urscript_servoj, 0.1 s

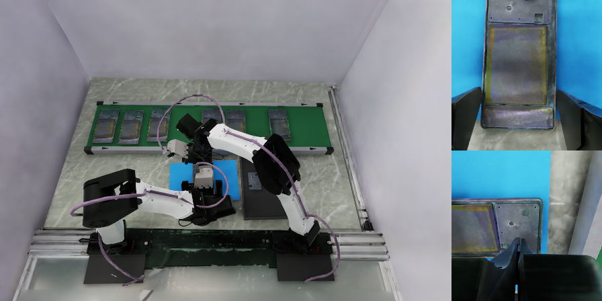R joints 50 125 99 -51 -10 -39, 280 40 37, 1 28 -96, 100 1 1, 0. L joints -77 100 49 -26 -53 -73, 175 34 25, 80 4 -59, 5 -100 -1, 80. Camera -181 -15 962, 49 -3 -87, -1 -100 3
servoj([0.8787, 2.1784, 1.7218, -0.8863, -0.1680, -0.6884]) # right
rq_move(255) # right
servoj([-1.3521, 1.7468, 0.8572, -0.4529, -0.9280, -1.2710]) # left
rq_move(18) # left

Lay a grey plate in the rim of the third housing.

servoj([0.8799, 2.2067, 1.6817, -0.8368, -0.1674, -0.6870]) # right
rq_move(73) # left
